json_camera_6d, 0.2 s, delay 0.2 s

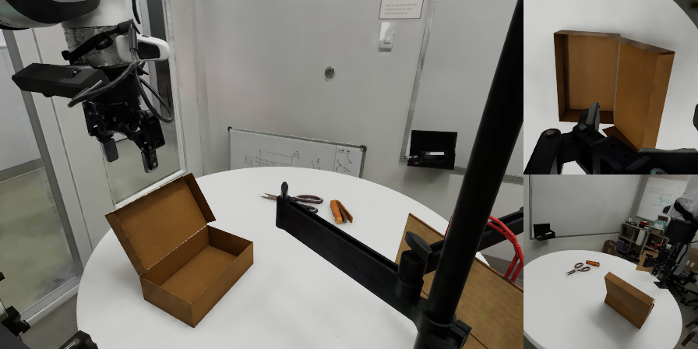R -216 -14 532, 2 88 47, -88 -21 42, 87. Camera 473, 0 -91 -42
{"arm": {"position": [-0.216, -0.014, 0.532], "rotation": [-0.467, 0.427, -0.775, -0.884, -0.207, 0.419], "gripper": 0.087}}

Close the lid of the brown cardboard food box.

{"arm": {"position": [-0.222, 0.024, 0.577], "rotation": [-0.513, 0.486, -0.707, -0.855, -0.219, 0.470], "gripper": 0.087}}
